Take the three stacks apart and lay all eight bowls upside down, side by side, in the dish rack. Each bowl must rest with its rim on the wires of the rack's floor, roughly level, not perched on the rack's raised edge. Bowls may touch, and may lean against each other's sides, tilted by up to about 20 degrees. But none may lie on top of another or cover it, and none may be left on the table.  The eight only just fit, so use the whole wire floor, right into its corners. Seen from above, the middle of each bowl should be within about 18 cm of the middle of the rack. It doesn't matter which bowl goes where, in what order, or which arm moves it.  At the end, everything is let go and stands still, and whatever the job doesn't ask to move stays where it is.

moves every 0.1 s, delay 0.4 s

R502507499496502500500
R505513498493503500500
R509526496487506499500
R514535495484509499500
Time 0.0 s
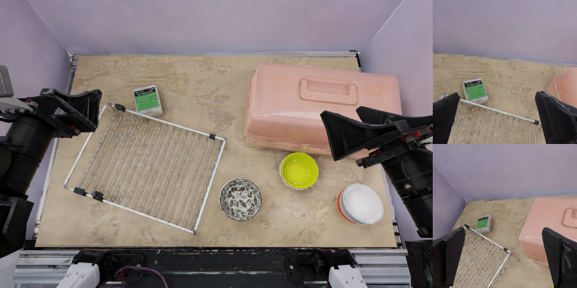C571 R551596298467498594585542531088 L432606312514510599596474489089

R518542494482510499490
R520546493482511499490
R519543492485510499493
R518544491485509499488
R518543491486509499488
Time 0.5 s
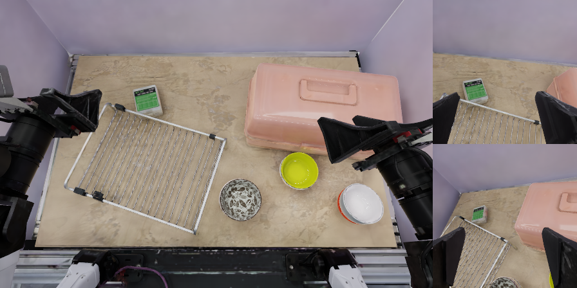C571 R553604297469510595586545523087 L432606312514510599596474489089

R518538492487508499491
R517540493487508499488
R517541492487508499488
R515539492488507499492
R515540492487508498487
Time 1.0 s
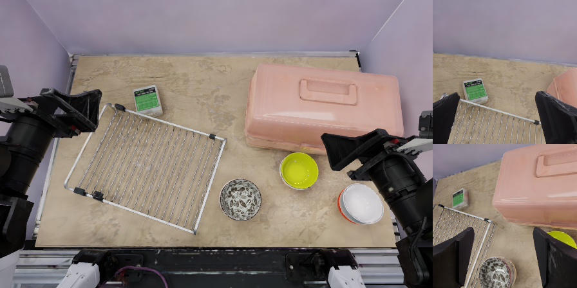C571 R559621295479530593588546505067 L432606312514510599596474489089

R516540493487508498488
R515537493488508498491
R517540493487508498488
R517540493487508497488
R516539494488508497492
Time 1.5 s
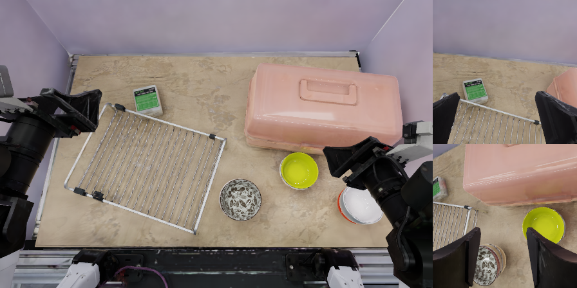C571 R564636293487546588588546490049 L432606312514510599596474489089

R516542494487508497491
R516543495486508497492
R516541496487508497494
R515542497487508497500
R514542498487508497500
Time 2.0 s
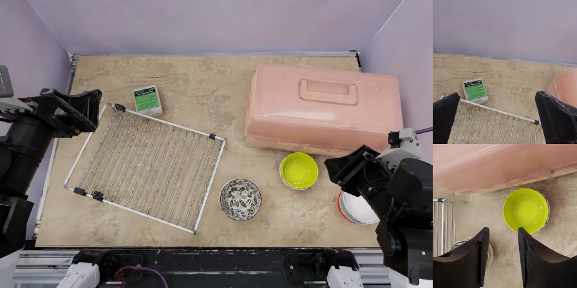C571 R568652290494560580587542475032 L432606312514510599596474489089

R513538499489508498500
R511533503490508497500
R509526505492508498500
R508519507494508497500
R506515507495507498500
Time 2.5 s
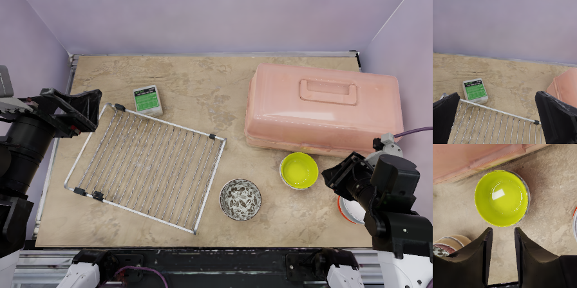C571 R572670288500575566586534462025 L432606312514510599596474489089

R504511506497506498500
R504508505498506498500
R503507504498505498500
R502508504498504498500
R502509504497504498500
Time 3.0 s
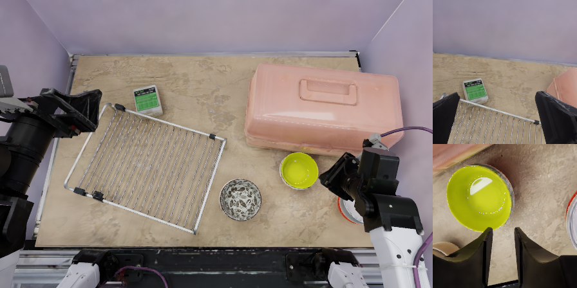C571 R574681288505584554583526451025 L432606312514510599596474489089

R502509504497504498500
R502507504498504498500
R502503504500504498500
R502500504501503498500
R503499503502503498500
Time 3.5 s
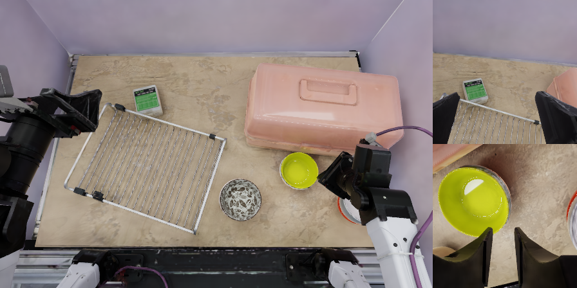C571 R574684288507587549582523447025 L432606312514510599596474489089

R503499502501502498500
R502499502501502498500
R502500502
hold
hold
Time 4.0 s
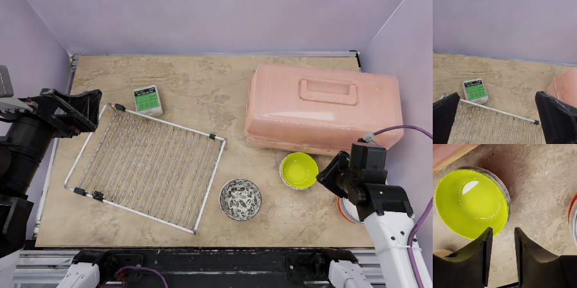C571 R574686289508588547581522445025 L432606312514510599596474489089

hold
hold
hold
hold
R500506500 L503504498499501498500
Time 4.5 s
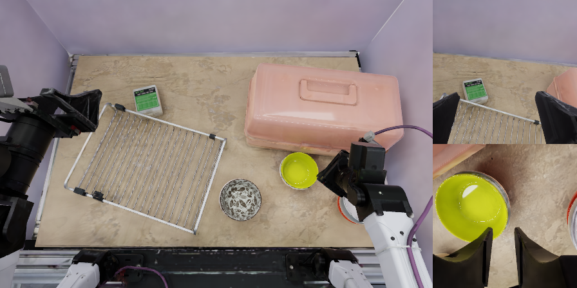C571 R575685290511587548580521444025 L432606312514510599596474489089

R500512500500500501500 L506508496498502496500
R500517501501500502500 L508512494497504493500
R499518503502500503500 L510511492496506490500
R499516506503499504500 L512509491496507488500
R497515508504499504500 L513508491496508488500
R496512509504499504500 L511510491495507487500
R495510509503499503500 L510511491495507487500
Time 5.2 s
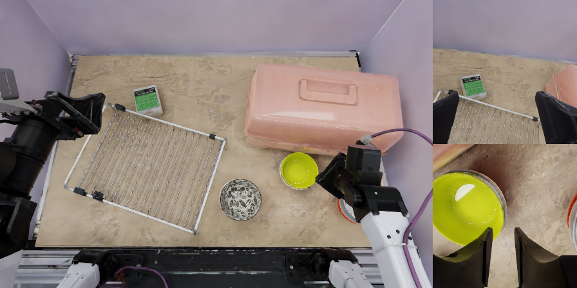C571 R575690289511588547580520444025 L433610312516512598595471488089

R495506508503499503500 L510510491495507487500
R496503507503499503500 L510509491495507487500
R496501505503499503500 L511508492495507487500
R496499504502499503500 L511508492496507486500
R496498503502499502500 L511508492496508486500
